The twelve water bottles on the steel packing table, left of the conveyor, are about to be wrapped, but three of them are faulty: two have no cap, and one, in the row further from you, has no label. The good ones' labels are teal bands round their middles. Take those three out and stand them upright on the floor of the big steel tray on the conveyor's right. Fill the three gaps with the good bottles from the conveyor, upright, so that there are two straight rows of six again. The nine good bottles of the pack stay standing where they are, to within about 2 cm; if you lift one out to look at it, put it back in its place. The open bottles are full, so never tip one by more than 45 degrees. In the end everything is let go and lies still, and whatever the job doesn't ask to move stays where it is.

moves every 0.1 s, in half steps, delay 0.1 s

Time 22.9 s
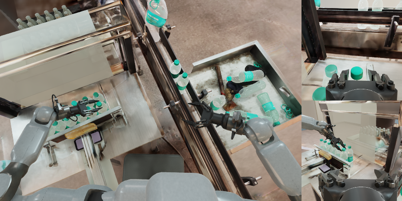C570 R539713314415540536539500592089e646692205 L427758341577548542549499413049e366690227

L491444501500498500505
L462454502503492499500
L439472497503488499500
L411494497503480499500
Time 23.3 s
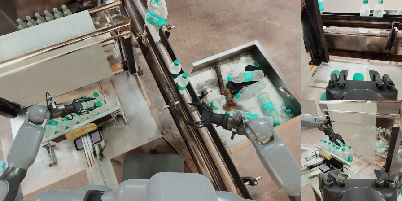C570 R539713314415540536539500592089e646692205 L421749341575549545552499414054e365695221

L397500498503478499500
L390508495501476498500
L389506499502476501500
L400506497502478501500
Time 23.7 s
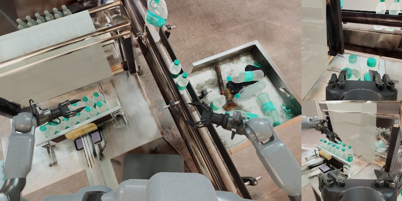C570 R539713314415540536539500592089e646692205 L401750339567548556564499423054e366705212

L409506496502480501500
L437506496500486500500
L460504499500492500500
L481502499
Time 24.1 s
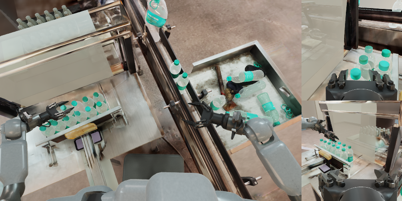C570 R539713314415540536539500592089e646692205 L385751339560548564573500431054e367710208

L492502499
hold
hold
L503508503
L507514509
